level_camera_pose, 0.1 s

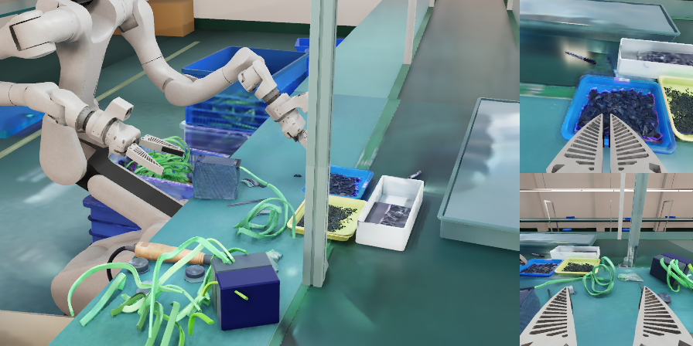R -236 624 1585, 89 37 -27, -29 0 -96, 119. L 196 738 1896, 63 75 -18, -24 -3 -97, 9. Camera 820, 0 38 92, 100 0 0
R441656646589537473471500404119 L549684724563575482476497403009

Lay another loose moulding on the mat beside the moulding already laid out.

L542687741569571485478500402002
